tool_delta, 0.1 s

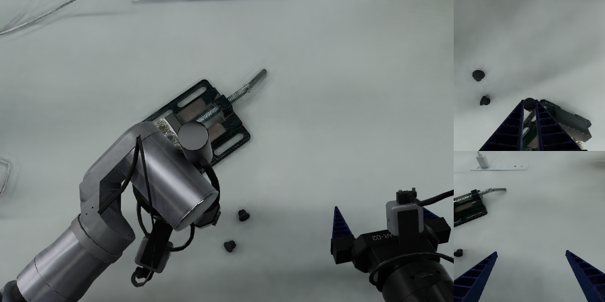R 220 915 163, -18 58 80, 98 5 19, 103. L -67 957 169, 0 100 0, -92 1 39, 18. Camera 1012, 0 96 26, 100 0 0

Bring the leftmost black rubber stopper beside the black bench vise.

L499501498499499500494
